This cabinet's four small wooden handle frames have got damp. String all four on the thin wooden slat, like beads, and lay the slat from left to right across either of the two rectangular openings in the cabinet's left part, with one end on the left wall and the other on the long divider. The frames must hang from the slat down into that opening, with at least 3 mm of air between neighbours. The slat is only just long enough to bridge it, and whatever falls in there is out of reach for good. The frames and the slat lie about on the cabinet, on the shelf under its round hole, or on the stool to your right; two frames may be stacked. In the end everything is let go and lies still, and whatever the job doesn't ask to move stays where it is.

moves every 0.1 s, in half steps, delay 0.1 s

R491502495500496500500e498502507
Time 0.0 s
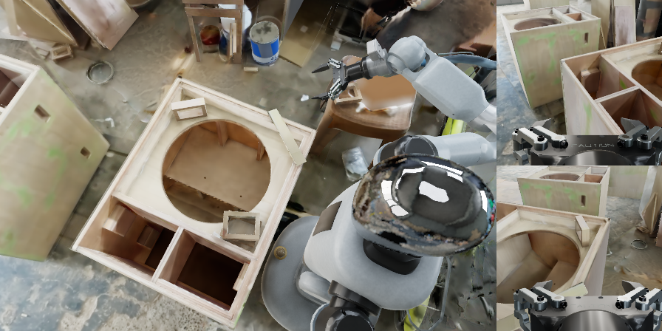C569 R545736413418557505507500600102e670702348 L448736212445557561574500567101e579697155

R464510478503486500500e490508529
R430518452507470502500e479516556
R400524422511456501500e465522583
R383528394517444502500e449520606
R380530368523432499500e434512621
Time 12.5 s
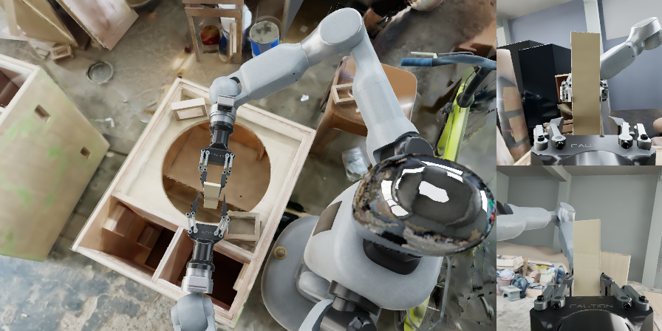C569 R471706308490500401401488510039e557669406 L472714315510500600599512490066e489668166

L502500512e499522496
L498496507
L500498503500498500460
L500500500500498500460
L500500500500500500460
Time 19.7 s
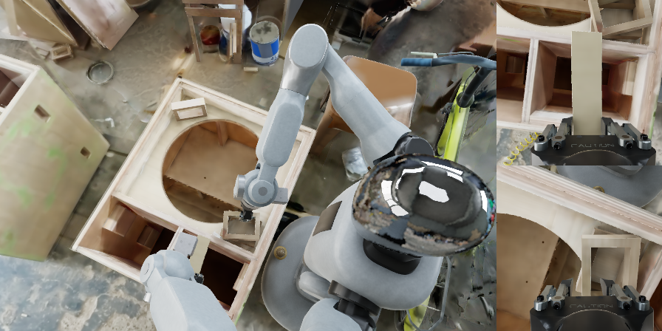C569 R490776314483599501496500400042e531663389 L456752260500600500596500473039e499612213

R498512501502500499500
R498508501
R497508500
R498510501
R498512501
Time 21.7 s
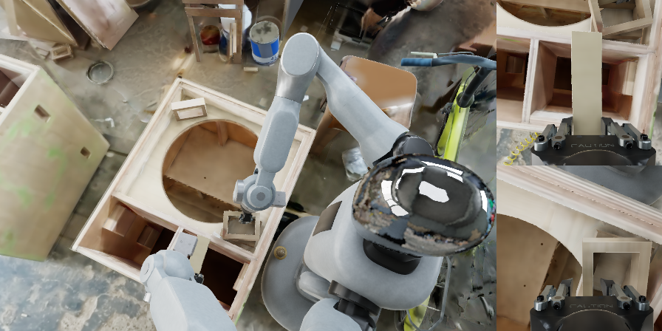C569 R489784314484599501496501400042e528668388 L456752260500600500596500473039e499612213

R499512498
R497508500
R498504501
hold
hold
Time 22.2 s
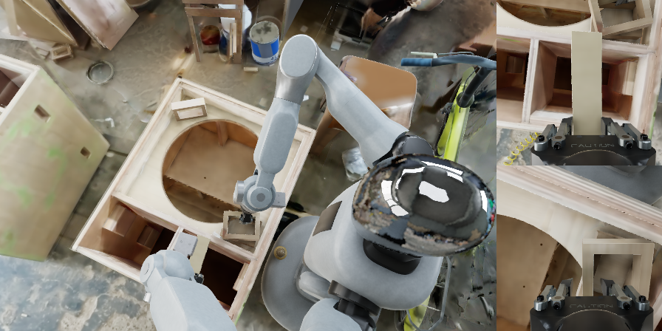C569 R489786314484599501497501400042e528669388 L456752260500600500596500473039e499612213

hold
R499500498500500500460
R499500498500500500460
R499500498500500500470
R500500500500500500486
R500500500500500500486
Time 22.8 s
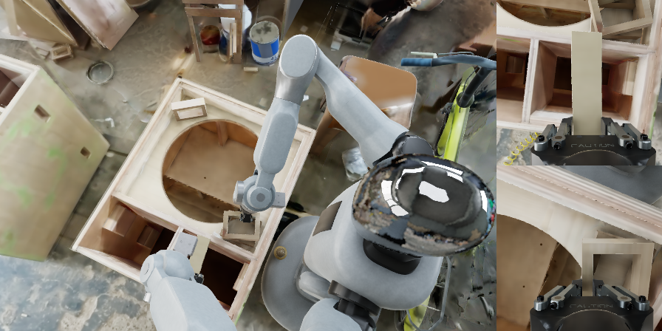C569 R489786314484599501497501400015e529669389 L456752260500600500596500473039e499612213

R500500500500500500486
R500476500
R500450500
R497442500487500506490
R497450500474502509490
R504474507466504509490
R501488502464504509490
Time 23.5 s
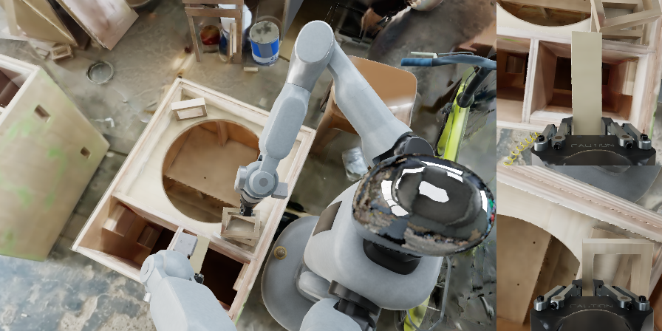C569 R489777315480597489495488401015e539667396 L456752260500600500596500473039e499612213

R508498504462504508490
R508500504462504508490
R508500504464504506490
R505498503464504506490
R498496501464506506490
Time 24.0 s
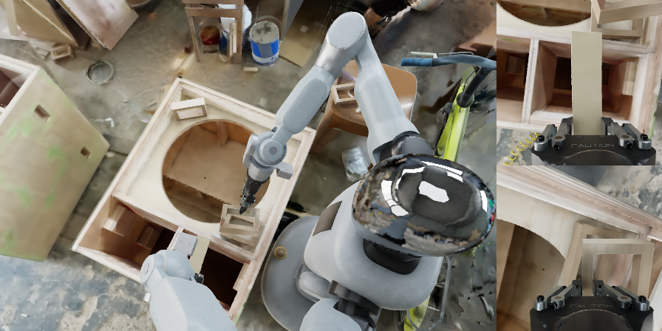C569 R488774314471585455495452412015e565677409 L456752260500600500596500473039e499612213

R493496501464506506490
R491492495464504506490
R486490496463506505490
R480488491463506505490e515518503
R474486490464506503490e500516500
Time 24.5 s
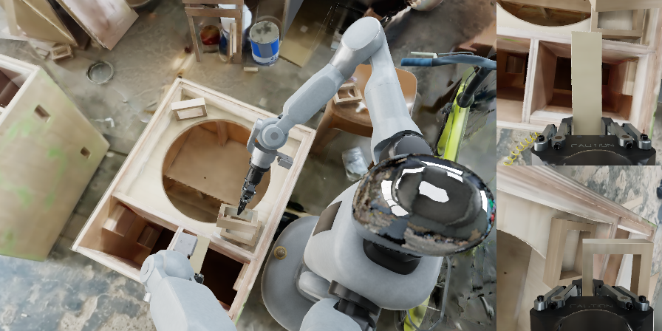C569 R485771312464563431496425434015e576685412 L456752260500600500596500473039e499612213

R471486487465504505490
R469484481464504503490
R464480478464504503490
R459476474463504505490
R457474473463504505490e443516487
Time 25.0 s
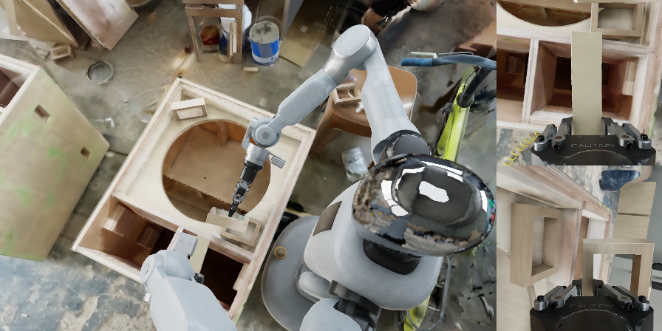C569 R478766307460538417497409460015e573690412 L456752260500600500596500473039e499612213

R460478476466502502490e437508487
R476490486481500502490
R478492492484502503490
R481488487482502500490
R480488485483502501490e456498487
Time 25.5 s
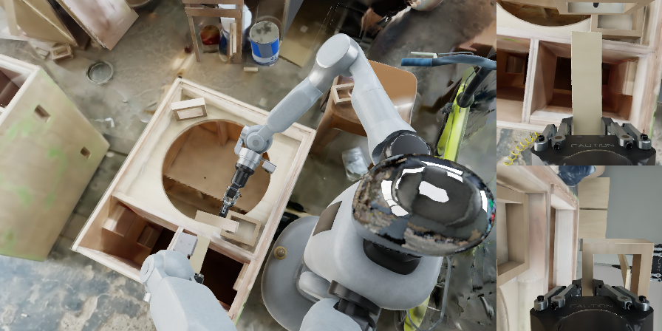C569 R471761301458516411499402483015e563694409 L456752260500600500596500473039e499612213

R483488488486500501490e456488487
R491496492493500501490
R489494496493502501490
R492492494493500501490e475492492
R492494494493500501490e470488488
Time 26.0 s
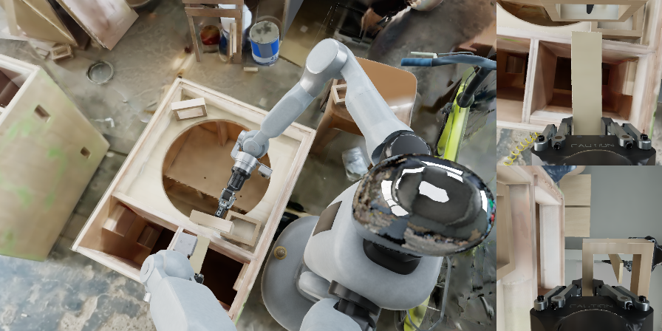C569 R467759299457506410499400494015e556695407 L456752260500600500596500473039e499612213

R492492496494500502490
R492494496494500502490
R492494496493500501490
R496496495e481490492
R499496498e485486494
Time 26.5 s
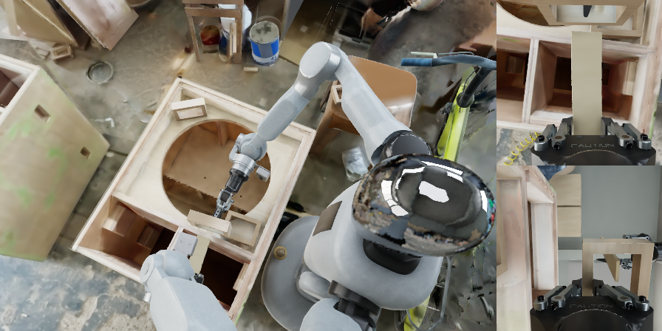C569 R466758298456501410500400499015e551695405 L456752260500600500596500473039e499612213

hold
R498496501
R498496501
hold
hold
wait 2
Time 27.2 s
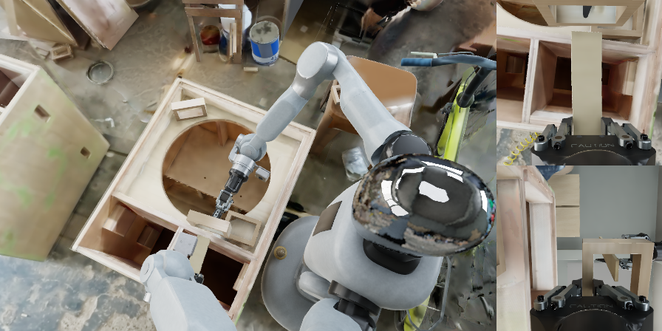C569 R466758297457500410500400500015e549693404 L456752260500600500596500473039e499612213

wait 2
R495502481
R490504462503500500490
R488506448
R490504444e452496472
R489506442e446494469
R492508442
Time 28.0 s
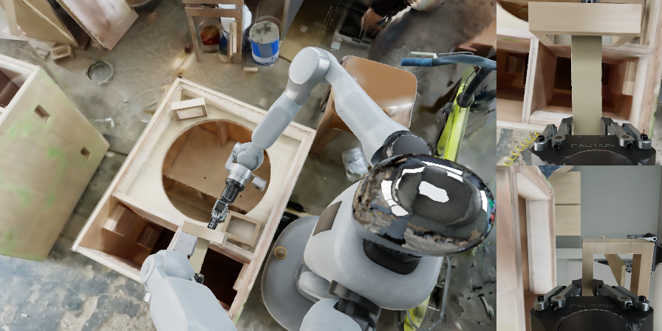C569 R462759288456501410500400499015e542694400 L456752260500600500596500473039e499612213

R490506446
R487506446
R486506445e454500465
R486506445e451496462
R491508451
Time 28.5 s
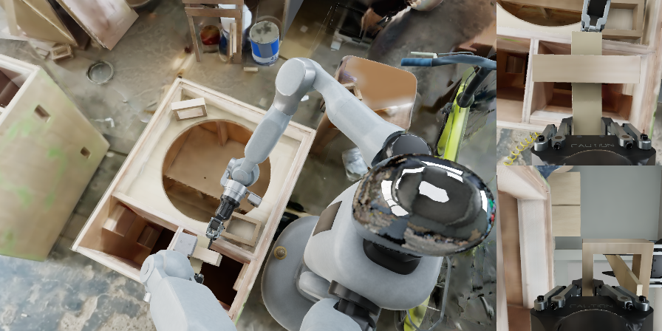C569 R459760275456501410500400499015e532695393 L456752260500600500596500473039e499612213

R490506459
R490506469
R494504474e477498478
R496508485e479494481
R500512490
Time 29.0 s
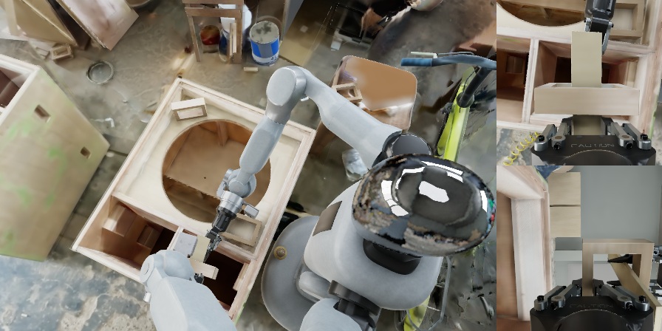C569 R457760266456501410500400499015e526695387 L456752260500600500596500473039e499612213

R497508497503498500518
R499504498501498502518
R502502499500500500515
R502504499500500500505
R503504497
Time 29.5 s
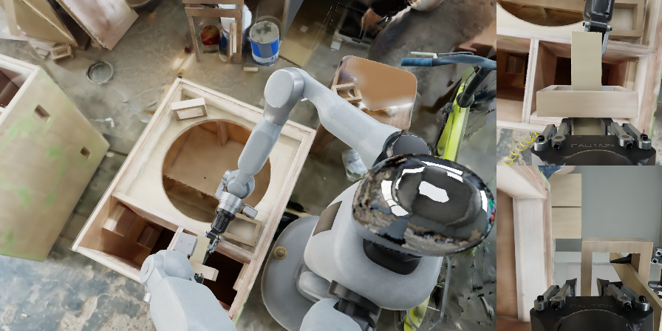C569 R456761266457501410501400498031e525695386 L456752260500600500596500473039e499612213

R503504497
R503504497
R508502519
R513502541
R514500558502502499510
R514498558500500500510
R516494557500500500507e519474520
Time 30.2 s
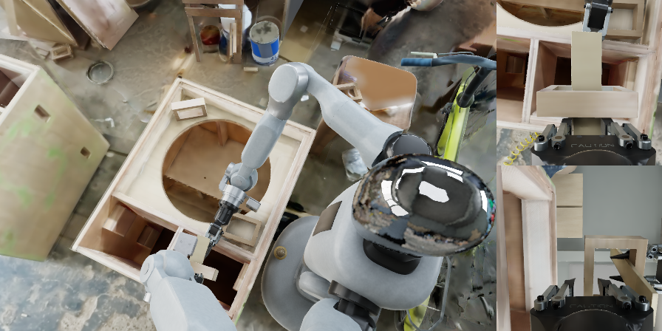C569 R459762275457501410501400498039e528693390 L456752260500600500596500473039e499612213

R514498558e518472519
R509496536
R510498531
R510496531
R508498538
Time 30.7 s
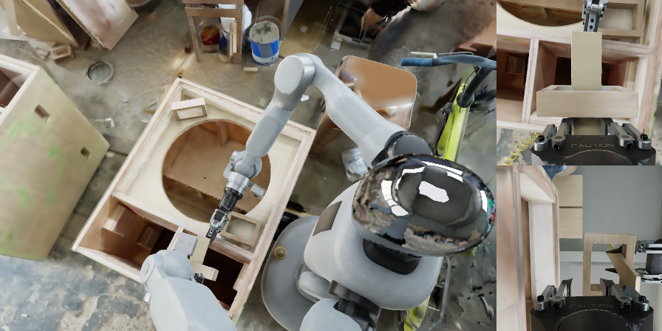C569 R462762285457502410500400498041e532689394 L456752260500600500596500473039e499612213

R505498525
R502496522
R502496519
R502498519
R501498514
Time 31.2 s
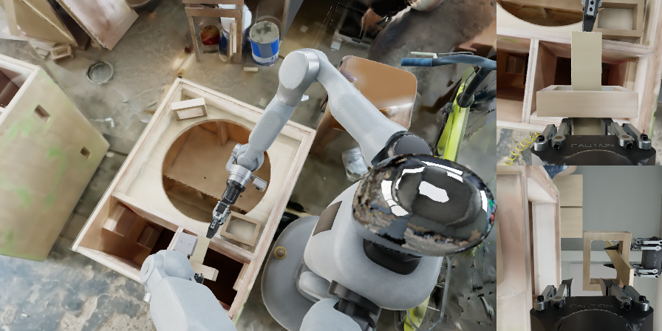C569 R464762290457502410500400498041e535687396 L456752260500600500596500473039e499612213

R501498514e499490498
R500496516e499490498
R500498513
R499496511
R500498510
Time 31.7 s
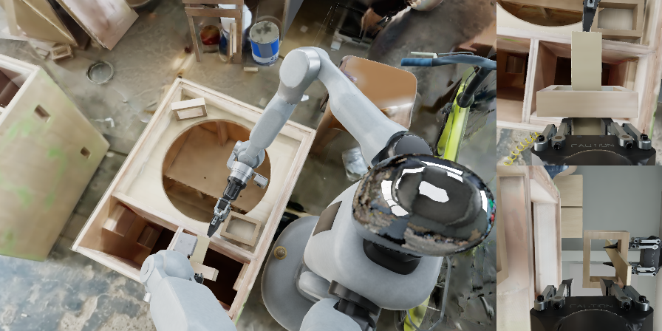C569 R465762293457502410500400498041e536686396 L456752260500600500596500473039e499612213

R498498507
R498498504
R498498504
R498498504
R498498504
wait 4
R505500503507500496500
R512502508516500495500
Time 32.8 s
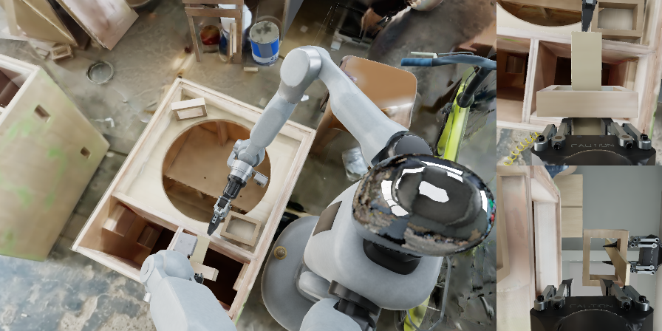C569 R464762294457503410500400497041e537684397 L456752260500600500596500473039e499612213

R520500512525500493500
R525502515532502489500
R530500517534502488500
R533498515534500488500
R533500515535500487500
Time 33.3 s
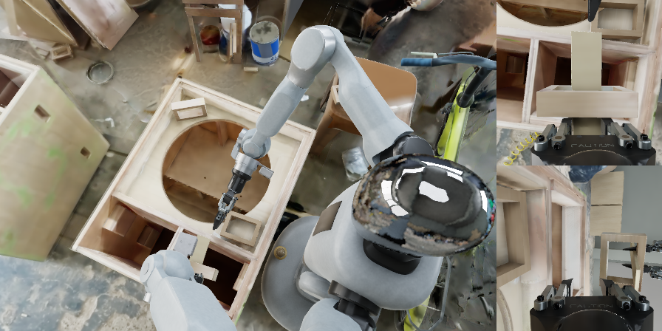C569 R469764299457531415490405471041e542668398 L456752260500600500596500473039e499612213

R530500514535500489500
R530504512535500489500
R532508510537500488500
R532510510537500488500
R530510512537500488500
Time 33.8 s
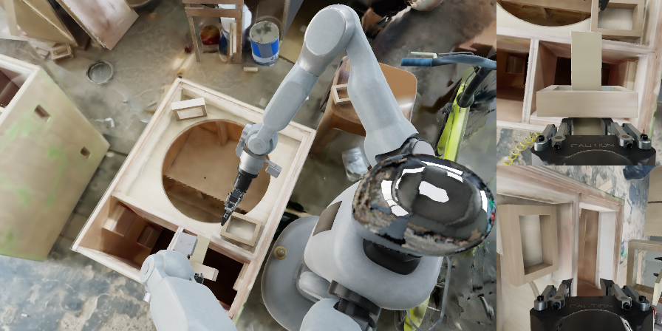C569 R476766304461561431480421442041e545648393 L456752260500600500596500473039e499612213

R530514512537500488500
R529516510535498489500e486450455
R528518506535498489500e479460452
R526518507537500488500
R527520504537498488500
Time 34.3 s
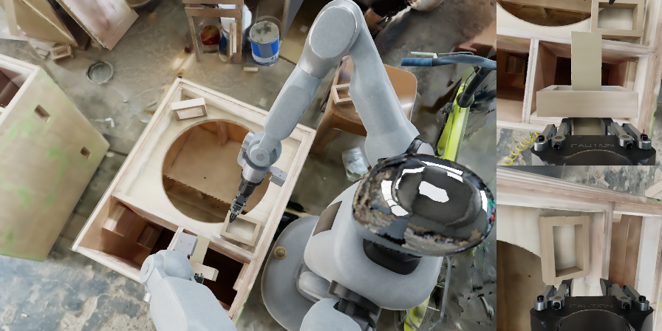C569 R483772309470586459470451418041e540635380 L456752260500600500596500473039e499612213

R525522505536498491500
R523526507536498491500e461502462
R525524505534498491500e461520478
R518516493518500493500
R512514493515498493500
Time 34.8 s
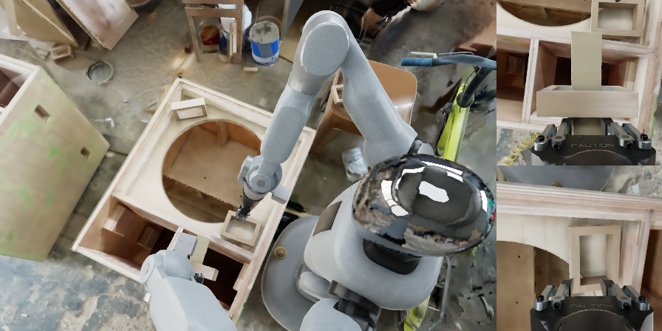C569 R488777312477596485468477408041e533633370 L456752260500600500596500473039e499612213

R510516502518500493500e473530499
R508514501517500496500e473540511
R511512494512500496500
R508508494507498496500
R506508498507500496500e485536517
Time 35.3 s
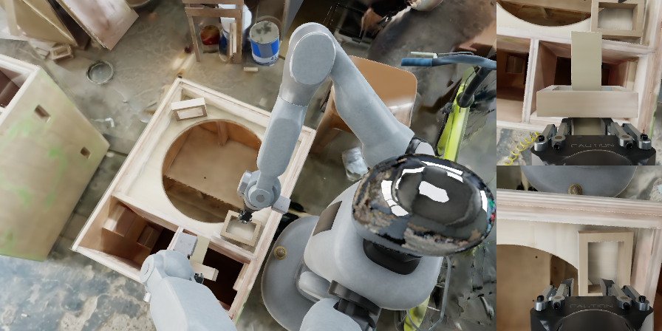C569 R491780313481598498467492406041e527638368 L456752260500600500596500473039e499612213

R507508502510502497500e486546527
R508510494507502496500
R506508495507500496500
R505506496e491524508
R502502496e495524517
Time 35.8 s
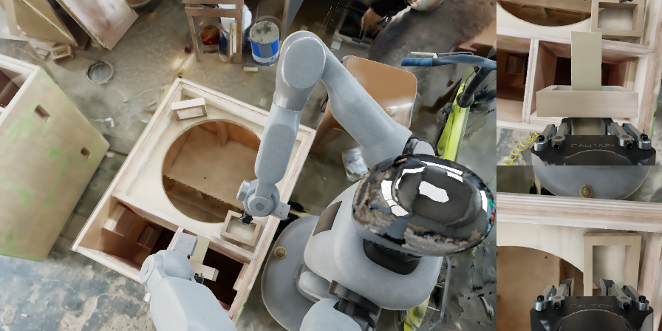C569 R492782314484598507467501406041e523643369 L456752260500600500596500473039e499612213

R502502493
R501500494
hold
hold
hold
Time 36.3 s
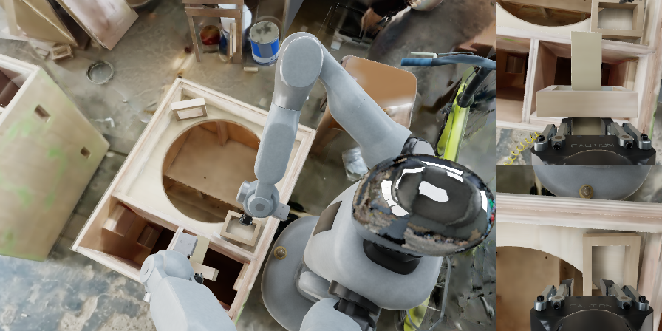C569 R492782313484598506467501406041e523646371 L456752260500600500596500473039e499612213

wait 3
R500506500
R498510501
R498510501e497536525
R497510503501500502500e500544531
R500510497
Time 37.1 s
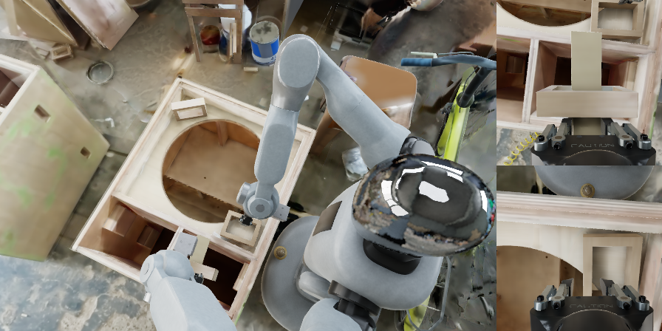C569 R492784313484598507467501406041e522649372 L456752260500600500596500473039e499612213

R499510498
R497510503e501532520
R498510501e502538524
R502510499
R499508498
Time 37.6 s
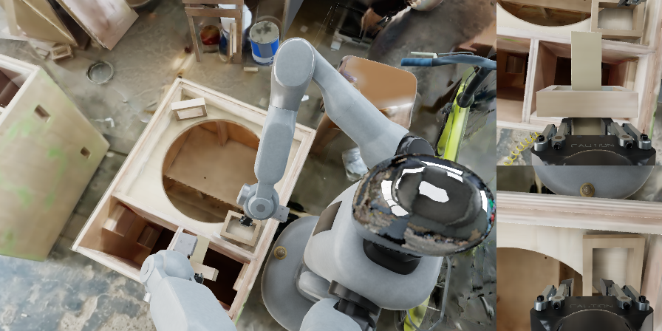C569 R492786313483598507467501406041e522657377 L456752260500600500596500473039e499612213

R498510501
R498510501e502534519
R500510503e503540523
R502510499
R502510499
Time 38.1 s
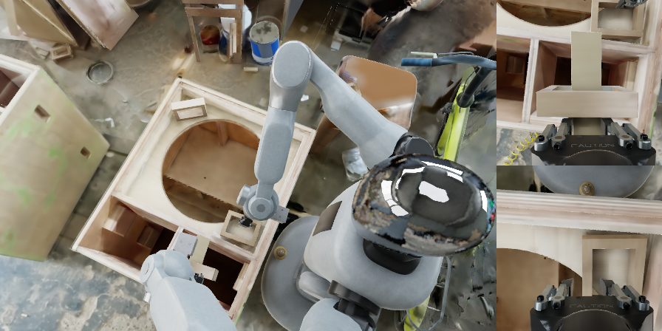C569 R492789313483598507467501406041e522663379 L456752260500600500596500473039e499612213

R500510500
R498510501e503528513
R500512503e503534516
R502512499
R500510500
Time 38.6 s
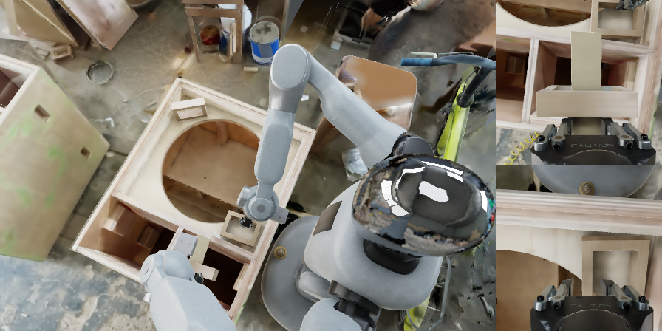C569 R492791313483598507467501406041e522668381 L456752260500600500596500473039e499612213

R498510501
R500510500e503526510
R501512502e504530512
R503510500
R500504503
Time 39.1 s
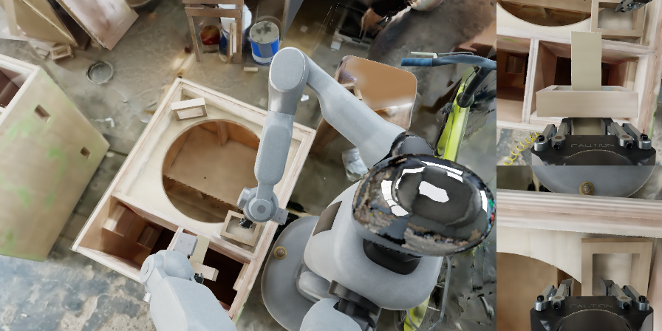C569 R492793313483598507467501406041e522672382 L456752260500600500596500473039e499612213

R500502503
hold
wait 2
R498500501500500500460
R498500501500500500460
R500500500500500500470
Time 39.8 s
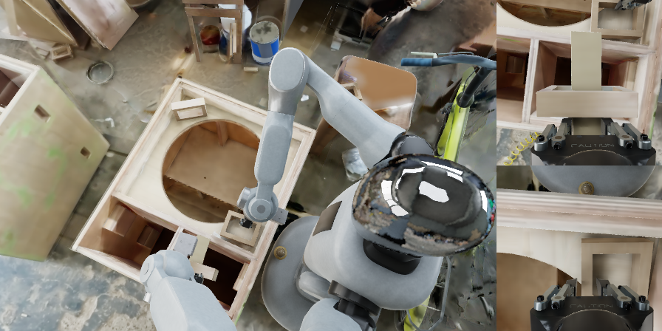C569 R491794313483598507467501406022e522672382 L456752260500600500596500473039e499612213

R500500500500500500486
R500500500500500500486
R500500500500500500486
R500476500
R500452500
R488438502488498507490
R483440504475498510490
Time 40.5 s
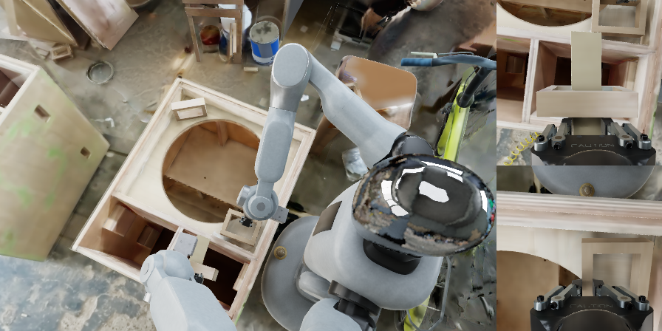C569 R491788313483598505467499406015e525670385 L456752260500600500596500473039e499612213

R483456514469498512490
R480470511466498515490
R484478513466498512490
R484482513465498511490
R485482510465498511490
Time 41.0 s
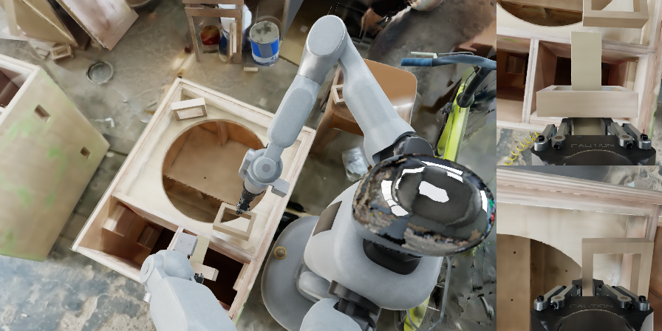C569 R485778315471592473472465411015e550670403 L456752260500600500596500473039e499612213

R482484512465500511490
R481482508465500511490
R479484506465500511490
R480482501465500511490
R477482498465502511490
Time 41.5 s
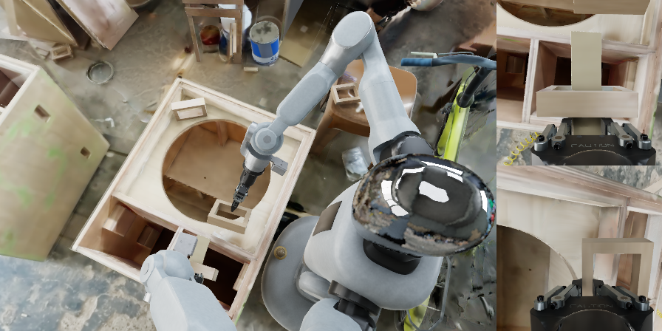C569 R481773316464577447478438425015e568677411 L456752260500600500596500473039e499612213

R475480492465500511490
R476480489465500511490
R475480485465500508490
R474480480465500508490
R471480474465500511490
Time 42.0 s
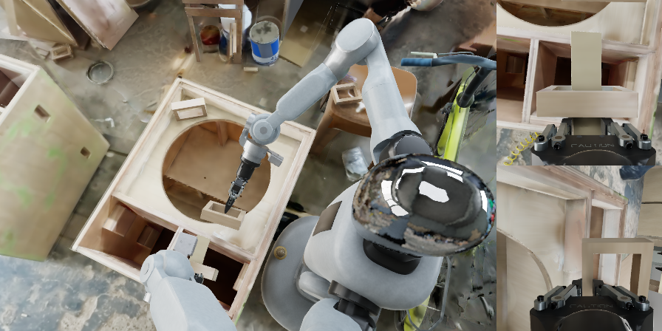C569 R475766311458549424486413452015e572685412 L456752260500600500596500473039e499612213

R475480469464498509490
R477480465464498509490e456524490
R475480466468498508490e449516488
R485494479483498504490
R486494486484500503490
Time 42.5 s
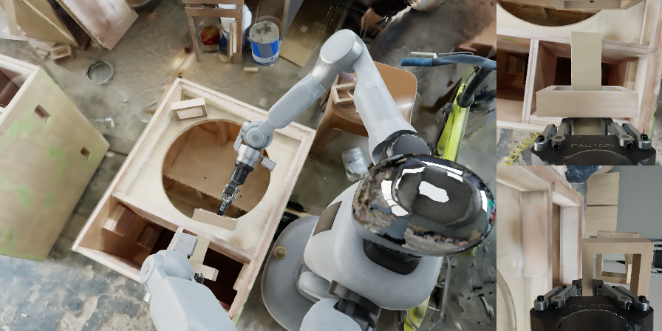C569 R470761304457522413494403478015e564691410 L456752260500600500596500473039e499612213

R486488483481500505490
R486490480483500504490e459502487
R489492483487500503490e457490486
R494496489493498504490
R492494494494500502490
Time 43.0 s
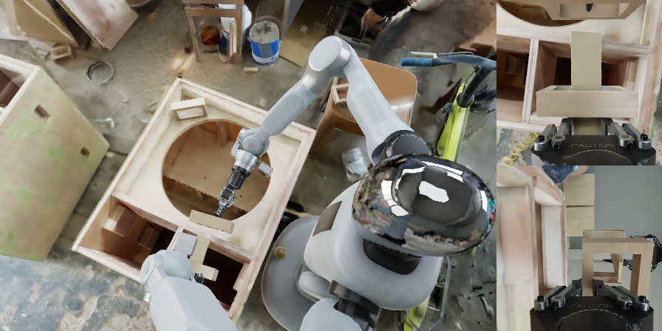C569 R467759300456510410497400491015e557693407 L456752260500600500596500473039e499612213

R491494492494500502490
R494494489493500504490e470492488
R492494491493500504490e466488487
R495496491494498502490
R493494495
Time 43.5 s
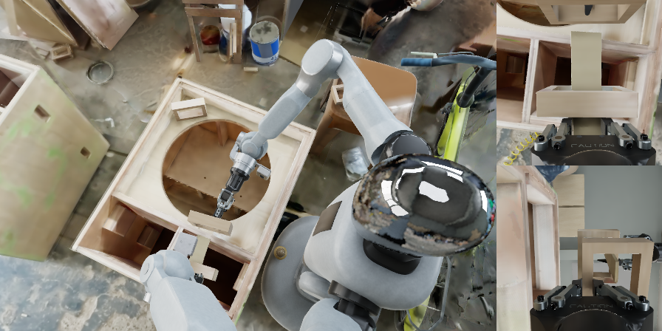C569 R466758298457503410499400497015e553693405 L456752260500600500596500473039e499612213

R496498495
R499498496e488492494
Re489492496
hold
R497496500
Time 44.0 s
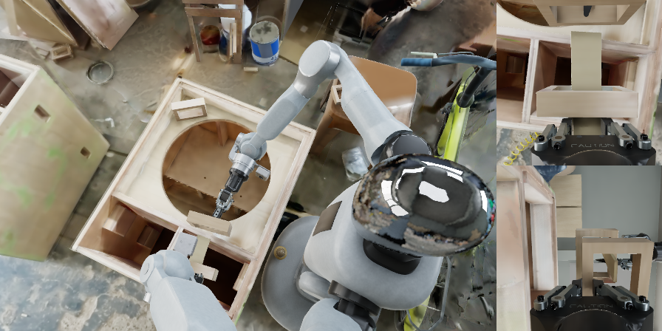C569 R466757298457502410499400498015e550693404 L456752260500600500596500473039e499612213

hold
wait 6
R493504482
R488508463
R487510449
R485510447497500500490e449504472
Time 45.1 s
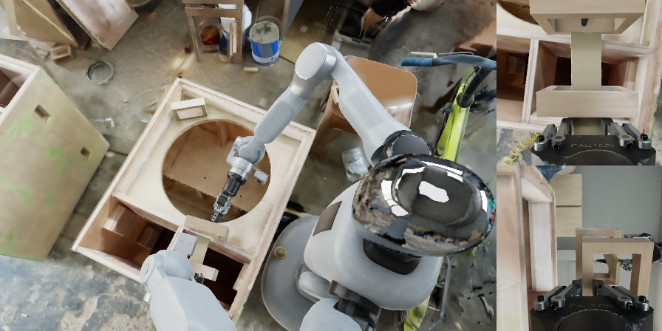C569 R463758292457502410499400498015e546694402 L456752260500600500596500473039e499612213

R485508447e445500467
R491512445
R488510453
R490508456
R492506468e466496474
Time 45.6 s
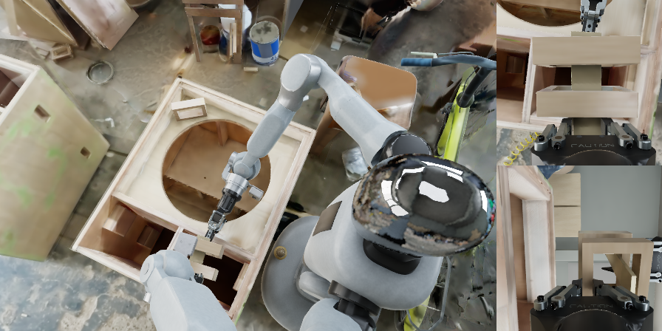C569 R460760280456501410500400499015e537695396 L456752260500600500596500473039e499612213

R494504474e467488475
R499508486
R499510493
R499508498500500500518
R502504499500500500518e492496494
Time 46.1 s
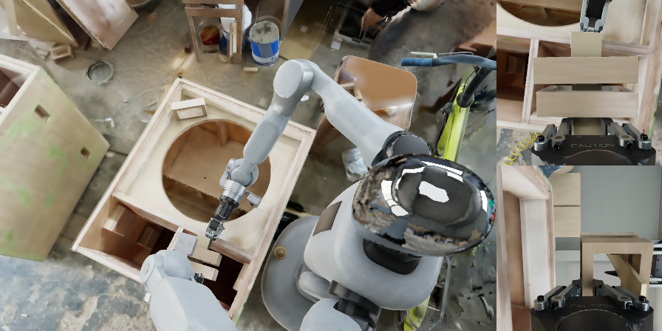C569 R458761276456501410500400499016e531694392 L456752260500600500596500473039e499612213

R503502500500500500515e495494497
R503502500502498499505
hold
hold
hold
